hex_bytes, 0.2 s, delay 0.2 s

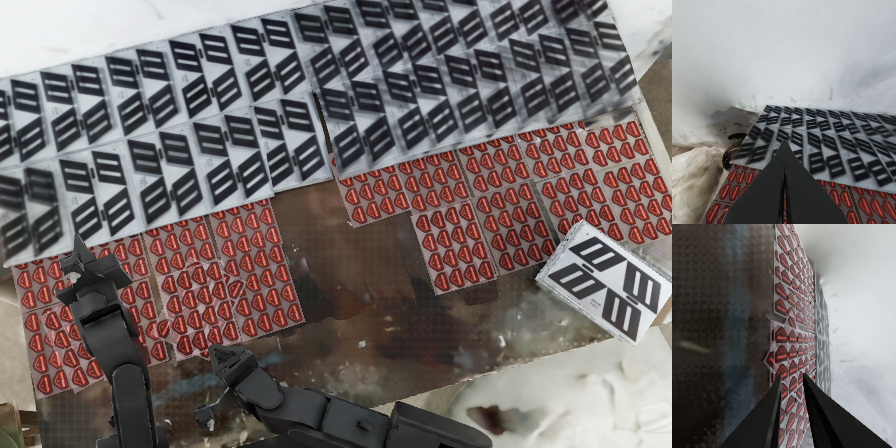R -215 1330 142, -67 45 59, -17 -87 46, 24. L -404 1114 294, -42 18 89, 90 1 43, 0. Camera 1373, 0 96 28, 100 0 0

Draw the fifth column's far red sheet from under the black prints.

6BB8458118167E67CEC0D7AF92D8227707BD839FFF
